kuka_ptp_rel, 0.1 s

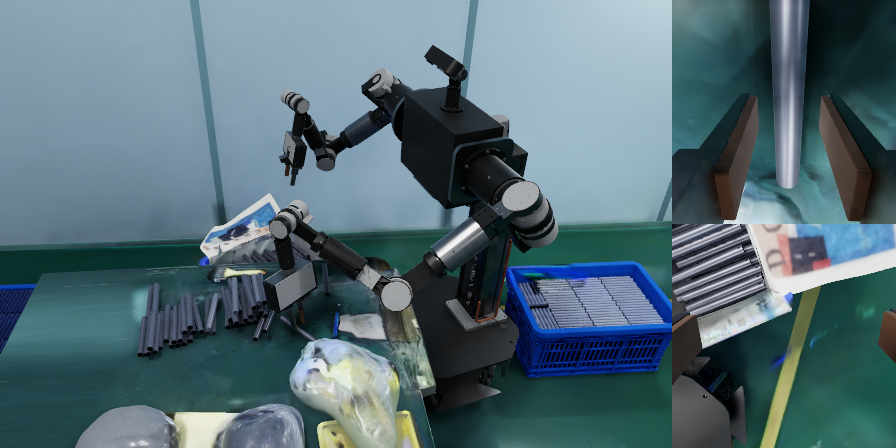R joints 134 -65 -87 -114 38 143 16, 400 -466 525, 21 3 -98, -1 -100 -4, 74. L joints -147 -90 134 -72 -36 124 19, 605 335 547, -8 15 -98, -89 -45 0, 26. Camera 905 1476 1674, -28 -78 -56, -94 34 0

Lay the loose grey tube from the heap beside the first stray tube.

L: PTP_REL {A1 0.51, A2 0.11, A3 0.19, A4 0.02, A5 0.25, A6 -0.54, A7 0.04}
L: GRIP(26.4)
